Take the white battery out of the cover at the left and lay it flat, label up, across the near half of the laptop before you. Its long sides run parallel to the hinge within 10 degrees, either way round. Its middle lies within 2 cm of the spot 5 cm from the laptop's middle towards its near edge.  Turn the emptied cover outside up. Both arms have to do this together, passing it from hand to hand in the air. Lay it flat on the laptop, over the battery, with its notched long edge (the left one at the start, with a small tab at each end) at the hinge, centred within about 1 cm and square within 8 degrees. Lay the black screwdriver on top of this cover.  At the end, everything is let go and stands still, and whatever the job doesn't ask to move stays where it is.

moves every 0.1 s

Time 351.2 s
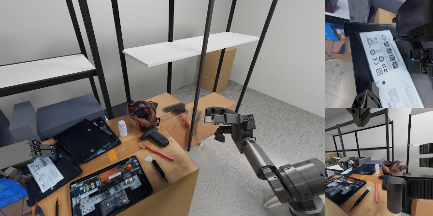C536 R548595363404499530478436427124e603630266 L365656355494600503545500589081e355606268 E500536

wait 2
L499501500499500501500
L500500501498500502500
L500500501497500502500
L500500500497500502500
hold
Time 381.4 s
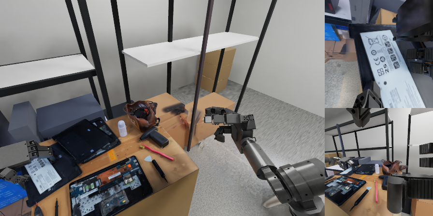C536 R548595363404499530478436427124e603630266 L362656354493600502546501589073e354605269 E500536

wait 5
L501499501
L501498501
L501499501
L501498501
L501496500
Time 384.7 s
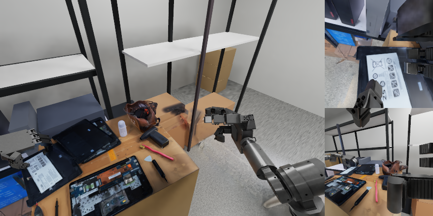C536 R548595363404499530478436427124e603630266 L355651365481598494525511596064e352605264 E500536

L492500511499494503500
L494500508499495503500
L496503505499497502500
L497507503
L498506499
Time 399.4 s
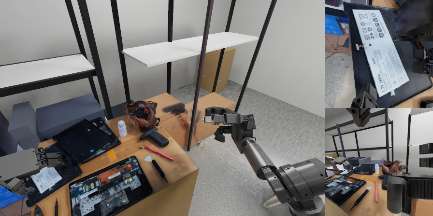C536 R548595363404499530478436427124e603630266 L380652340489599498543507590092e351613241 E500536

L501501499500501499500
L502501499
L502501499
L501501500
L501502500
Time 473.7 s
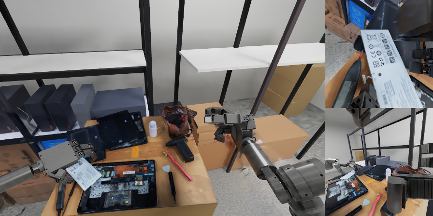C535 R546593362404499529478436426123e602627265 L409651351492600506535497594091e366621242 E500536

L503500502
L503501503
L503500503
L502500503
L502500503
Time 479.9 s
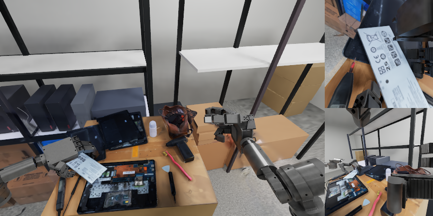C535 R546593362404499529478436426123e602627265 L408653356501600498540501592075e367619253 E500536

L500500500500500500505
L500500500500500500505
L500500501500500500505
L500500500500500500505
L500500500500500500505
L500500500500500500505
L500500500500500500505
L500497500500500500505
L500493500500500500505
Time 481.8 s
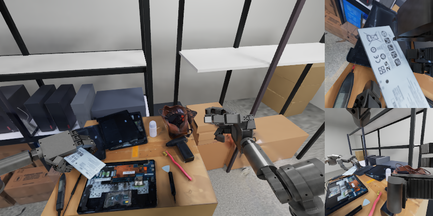C535 R546593362404499529478436426123e602627265 L408643356495600502540500591074e362617252 E500536

L500500500500500500505
L500500500500500500505
L505500497500498500505
L510500494500496500505
L511501492500495500505
L506501494500497500505
L506500495500497500505
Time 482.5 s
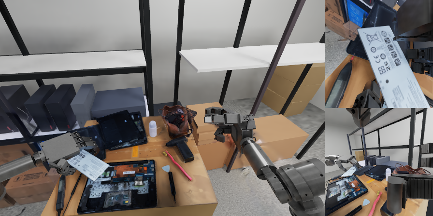C535 R546593362404499529478436426123e602627265 L413642353495600502535500594074e362618247 E500536

L510500493500496500505
L511500492500496501505
L507501495500497501505
L506501496500497501505
L509501493499496500505
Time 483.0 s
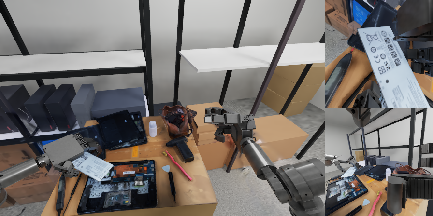C535 R546593362404499529478436426123e602627265 L416642351493600502528500596074e363619243 E500536

L511500492500496500505
L506500495500498500505
L506501495500497500505
L510500493500496501505
L511500493501496501505
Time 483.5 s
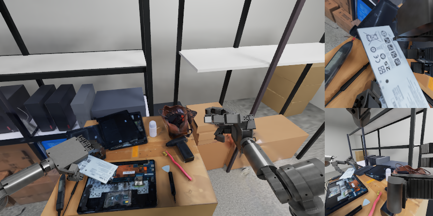C535 R546593362404499529478436426123e602627265 L422642347494600501521500598074e364620239 E500536

L506500496501497501505
L506500495500497500505
L509500494500496500505
L511500493500496501505
L506500495500497501505
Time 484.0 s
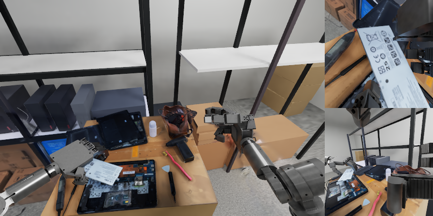C535 R546593362404499529478436426123e602627265 L427642343494600500515501599074e368623235 E500536

L506500496500497501505
L510500493500496500505
L511500492500496500505
L506501496500497500505
L507500496500497500505
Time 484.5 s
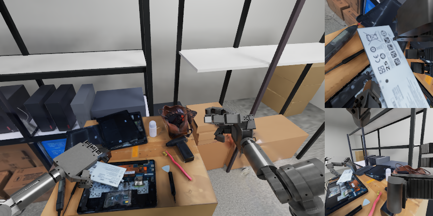C535 R546593362404499529478436426123e602627265 L432642341493600500509501600074e378627230 E500536

L510500493500496500505
L511500492500496500505
L507500495500497500505
L507500495500497500505
L510500493500496501505
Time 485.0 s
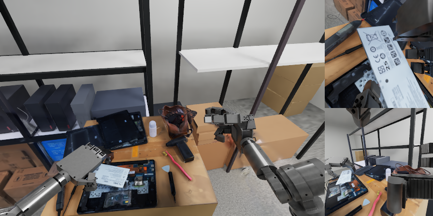C535 R546593362404499529478436426123e602627265 L436641338493600500503501600074e389629226 E500536

L511500492500495500505
L507501495500497500505
L507501495500498500505
L510500493500496500505
L512499492499495500505e533496485
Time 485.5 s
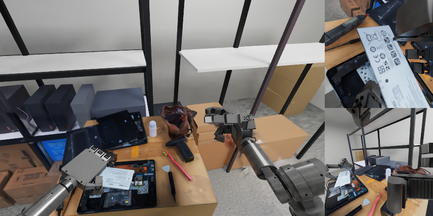C535 R546593362404499529478436426123e602627265 L442641334493600499495501600074e403629218 E500536

L508500495499497500505
L507500495500497500505
L509500493500496500505
L511500492500496500505
L507500495500497500505
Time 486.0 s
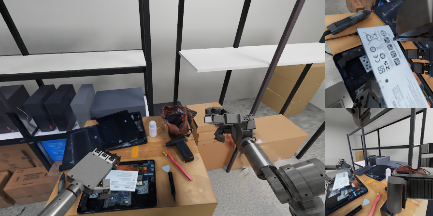C535 R546593362404499529478436426123e602627265 L447641330493600498489502599074e415626212 E500536

L507500495500497499505
L509500494500497500505
L510500493499497500505e524488487
L508500494500497500505e522489488
L507500495500497499505
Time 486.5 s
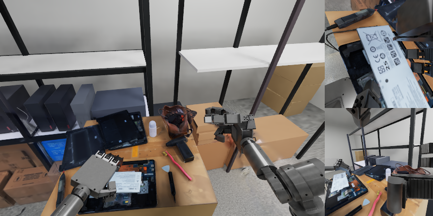C535 R546593362404499529478436426123e602627265 L451641328492600498483501599074e425621206 E500536

L507500495499497499505
L506500495500497500505
L505500496500497500505
L505500497500498500505
L505500497500499500505
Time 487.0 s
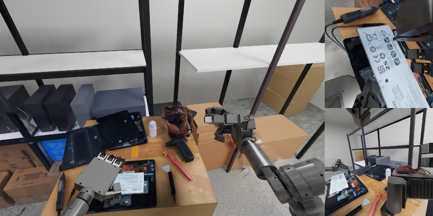C535 R546593362404499529478436426123e602627265 L454641326493600497478501598074e430617203 E500536

L503500498500499500505
L503500498500498500505
L503500498500498500505
L503500498500499500505
L503500498500499500505
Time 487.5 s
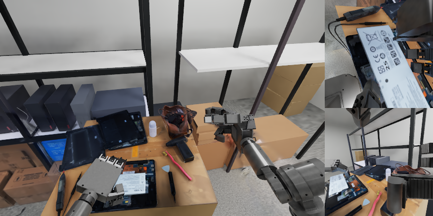C535 R546593362404499529478436426123e602627265 L455641325493600497476501597074e433615201 E500536

L502500498500499500505
L502500498500499500505
L502500498500499500505
L502500499500499500505
L502500499500499500505
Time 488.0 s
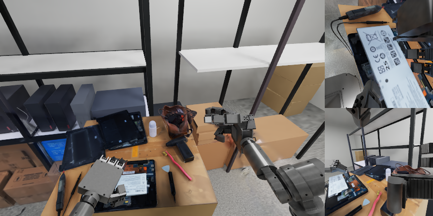C535 R546593362404499529478436426123e602627265 L457641324493600497474501597074e435613200 E500536

L502500499500500500505
L502500499500500500505
L502500499500499500505
L502500498500499500505
L502500498500499500505
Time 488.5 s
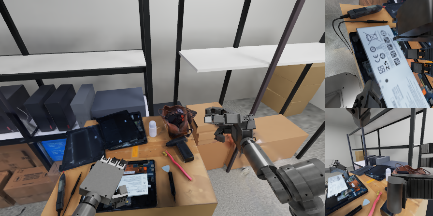C535 R546593362404499529478436426123e602627265 L458641323493600497473501596074e436612199 E500536

L502500499500499500505
L502500499500499500505
L501500499500500500505
L500500500500500500505
L500500500500500500505
L500500500500500500505
L499504500500501500505
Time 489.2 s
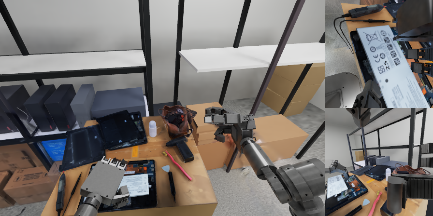C535 R546593362404499529478436426123e602627265 L458641323493600497472501596074e436611199 E500536

L498507499500502499505
L498507499501502499505
L499504500501501499505
L499503500500501499506
L499504500500501499506
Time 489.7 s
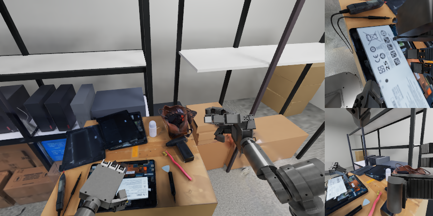C535 R546593362404499529478436426123e602627265 L458644322495600497475501597074e431614199 E500536

L499505500501501499505
L499505499501501499505
L499504499500501500505
L499503500500501500506
L500503500500501500506
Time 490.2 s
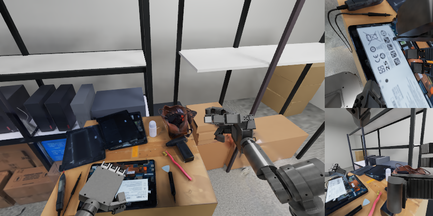C535 R546593362404499529478436426123e602627265 L457646322496600498477501597074e426616199 E500536

L500503500500500500505
L499502500501500499505
L500502500501501499505
L500502500500500500506
L500501500500500500506
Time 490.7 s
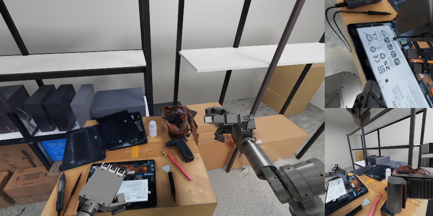C535 R546593362404499529478436426123e602627265 L457647322496600499478500597074e424617199 E500536

L500502500500500500505
L500502500500500500505
L500502500500500500505
L500501500500500500506
L500501500500500500506
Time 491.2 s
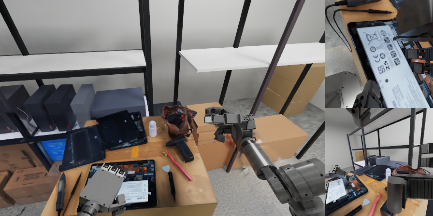C535 R546593362404499529478436426123e602627265 L457649321496600498478501597074e424618199 E500536

L500502500500500500505
L500502500500500500505
L500502500500500500505
L500502501500500500506
L500501500500500500506
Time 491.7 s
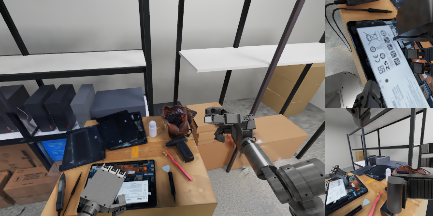C535 R546593362404499529478436426123e602627265 L457650322496600498478501597074e423618200 E500536

L500500500500500500505
L500500500500500500505
L500500500500500500505
L500500500500500500506
L500500500500500500511
L500500500500500500511
L500500500500500500507
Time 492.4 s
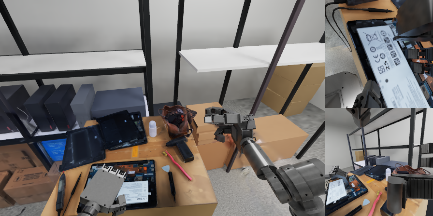C535 R546593362404499529478436426123e602627265 L458650321496600498478501598075e423618200 E500536

hold
hold
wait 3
L500500500500500500510
L500500500500500500510
hold
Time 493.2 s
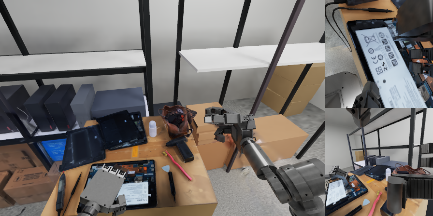C535 R546593362404499529478436426123e602627265 L458650321496600498478501598080e423618200 E500536

hold
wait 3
L500500500500500500507
L500500500500500500507
hold
hold
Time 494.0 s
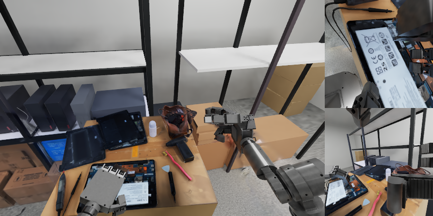C535 R546593362404499529478436426123e602627265 L458650321496600498478501598082e423618200 E500536

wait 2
L500500500500500500507
L500500500500500500507
L500499500500500500511
L500499500500500500509
L500500500500500500512
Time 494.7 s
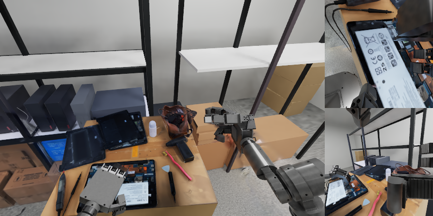C535 R546593362404499529478436426123e602627265 L457649322496600499478500597096e423618200 E500536

L500500500500500500509
L500493500
L499487500
L500486500
L500491500
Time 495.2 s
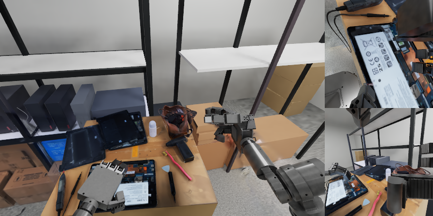C535 R546593362404499529478436426123e602627265 L457645322497600499478500597101e426617199 E500536

L500491500500500500480
L500488500500500500480
L500487500500500500506
L500486500
L500486500
